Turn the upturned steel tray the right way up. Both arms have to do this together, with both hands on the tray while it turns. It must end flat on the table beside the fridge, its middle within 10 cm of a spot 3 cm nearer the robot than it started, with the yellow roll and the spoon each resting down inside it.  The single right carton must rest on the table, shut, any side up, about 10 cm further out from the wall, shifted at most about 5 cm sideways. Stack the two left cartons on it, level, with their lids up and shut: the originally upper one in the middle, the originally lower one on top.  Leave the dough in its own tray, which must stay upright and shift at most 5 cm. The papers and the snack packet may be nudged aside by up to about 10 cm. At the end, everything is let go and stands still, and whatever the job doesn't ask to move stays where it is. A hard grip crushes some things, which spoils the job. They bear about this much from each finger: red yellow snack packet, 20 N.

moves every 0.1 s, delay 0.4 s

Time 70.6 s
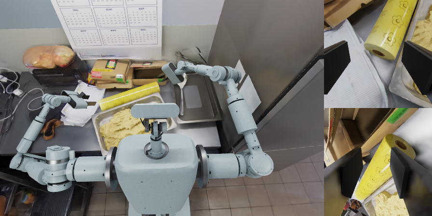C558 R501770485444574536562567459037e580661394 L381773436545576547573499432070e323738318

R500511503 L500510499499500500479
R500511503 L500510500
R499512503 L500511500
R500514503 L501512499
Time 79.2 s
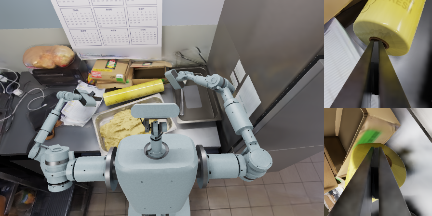C558 R507796495447574542558568455000e583689398 L389795453548577543567500426000e335747334

R495498496 L504498500
R495498497 L504497500
R495498497e502501500 L504496500
R495499496e503501500 L504496500
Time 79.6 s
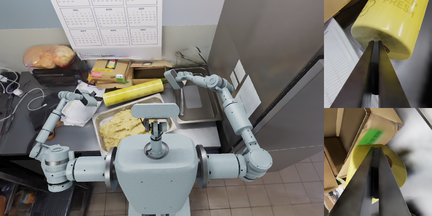C558 R506796495447574543558568455000e582688398 L389796454546577543568500427000e336747335

R496499497 L504497500
R497494496 L504492498
R497490494 L504486496
R497493496 L504489498
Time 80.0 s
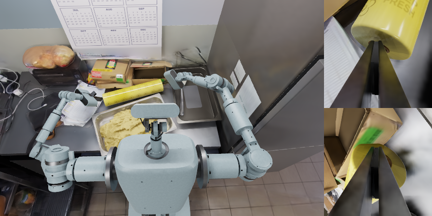C558 R506796495448574543559567455000e583687398 L389796453545578543568501427000e336747335

R497497498 L503496500
R496499498 L503498500
R496499498 L503498501
R496499498 L503499500
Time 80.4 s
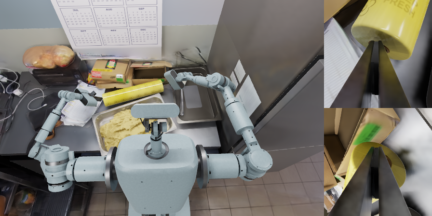C558 R507795493448575542559567455000e584685398 L389793452545579543568501427000e335746334

R496500499 L503498500
R496500499 L503498500
R496499498 L503498500
R496499498 L503498501
R496499498 L503498501
R496500498 L503498500
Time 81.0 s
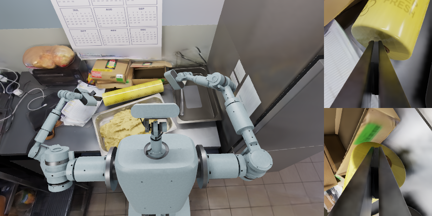C558 R507795493448575541559566454000e584684398 L389793452545578543568501427000e335746335

R497493497 L504490498
R498485496499501500500 L506481497
R500481498 L506479499
R501480499 L507479500501501499500
R501480499499501500500 L509479500
R502480500499502500500 L510479500500501499500
R503481501500502500500 L510480501
